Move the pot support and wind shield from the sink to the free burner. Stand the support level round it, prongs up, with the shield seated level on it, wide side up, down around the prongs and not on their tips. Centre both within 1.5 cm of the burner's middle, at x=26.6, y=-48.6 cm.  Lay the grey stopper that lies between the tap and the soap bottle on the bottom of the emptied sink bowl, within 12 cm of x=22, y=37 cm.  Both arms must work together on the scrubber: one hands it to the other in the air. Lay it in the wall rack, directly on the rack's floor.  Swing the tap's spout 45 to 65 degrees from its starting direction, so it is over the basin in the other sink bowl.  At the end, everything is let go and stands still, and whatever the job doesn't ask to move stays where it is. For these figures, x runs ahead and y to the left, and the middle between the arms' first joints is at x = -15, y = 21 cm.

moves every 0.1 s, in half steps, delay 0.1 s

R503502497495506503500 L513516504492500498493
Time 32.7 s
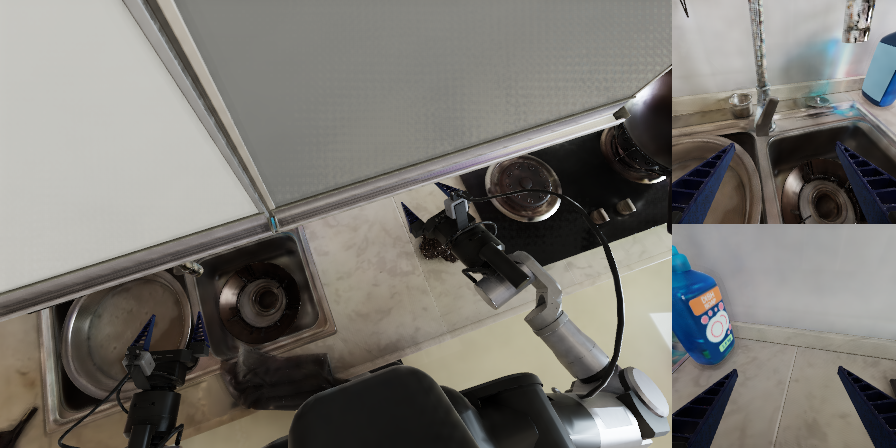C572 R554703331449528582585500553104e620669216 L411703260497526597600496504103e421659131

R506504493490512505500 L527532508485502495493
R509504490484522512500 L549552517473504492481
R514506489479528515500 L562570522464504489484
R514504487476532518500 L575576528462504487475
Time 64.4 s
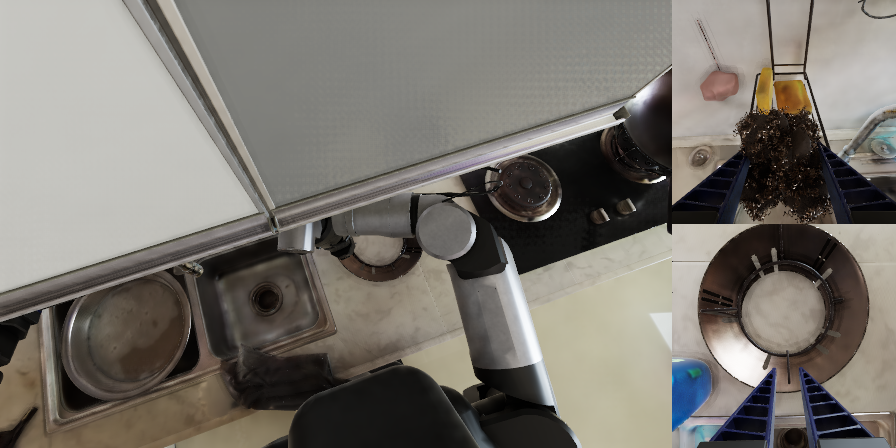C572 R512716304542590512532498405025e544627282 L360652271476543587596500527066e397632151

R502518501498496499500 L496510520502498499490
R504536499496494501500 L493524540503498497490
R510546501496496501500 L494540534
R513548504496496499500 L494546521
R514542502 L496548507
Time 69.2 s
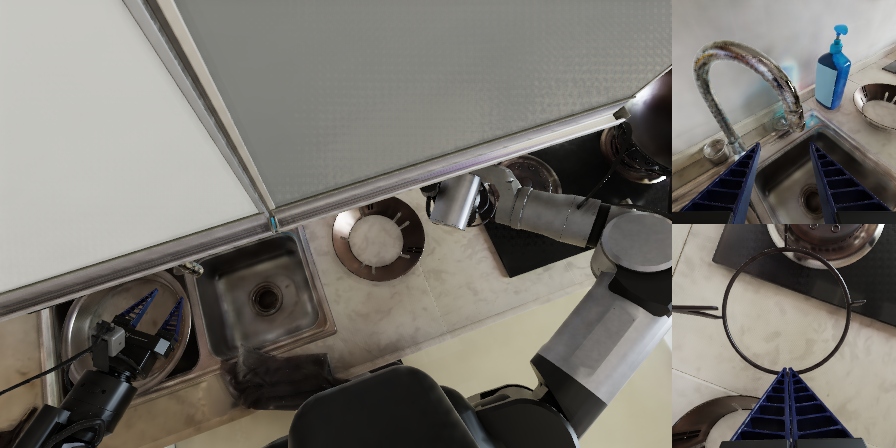C572 R585714325533590529566500425004e605617269 L422674268530531590595502468049e408653140

R625504535501488498497e550506458 L512510503506504493500
R626506533501490498497e540510464 L502506501
R623510536502494499497
R624514539502496499497
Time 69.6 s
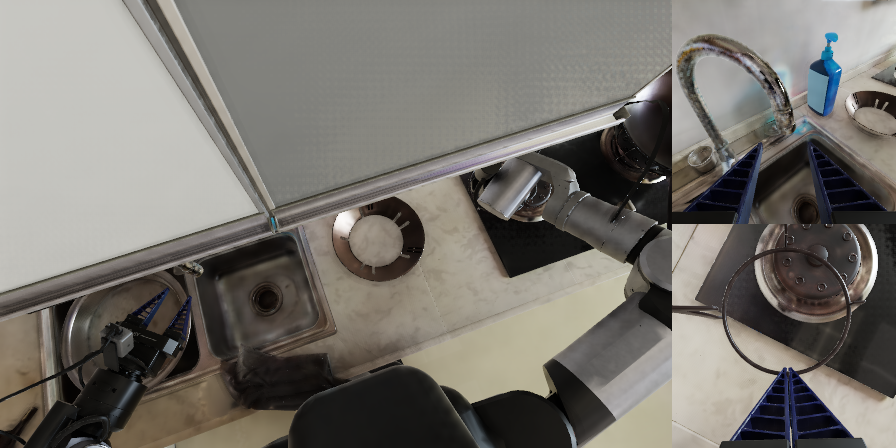C572 R610715333531590532573499431004e613618262 L424675268532528590594500466047e410658140

R611518533
R602520528
R571518521
R550512513
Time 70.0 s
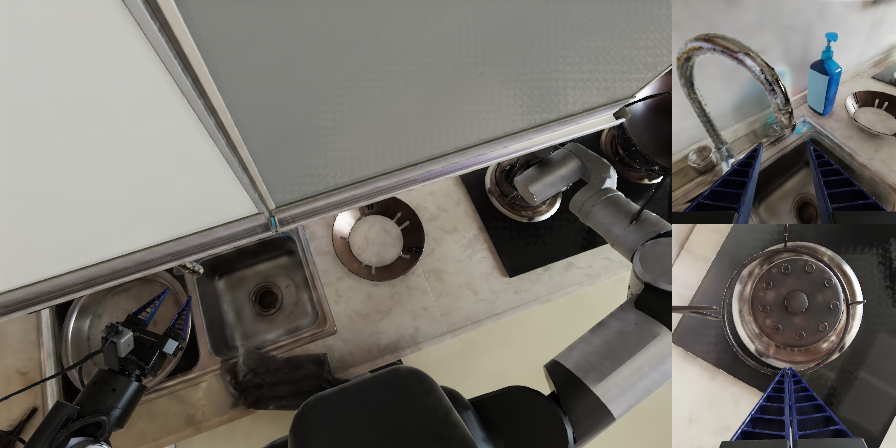C572 R629719339531589532573499432004e614620262 L424676268532528590594500466047e410658140

R526508505
R510504501
hold
hold
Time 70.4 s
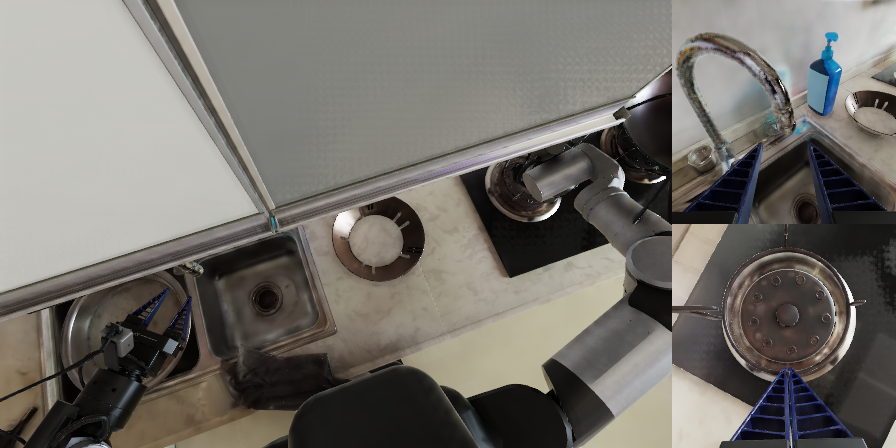C572 R632719339531589532573499432004e613622263 L424676268532528590594500466047e409658142

R505520504 L507504519
R509536505498498499497 L514510537
R510542501 L522514559
R512538501 L528520575500498500500
R508532500 L529522579
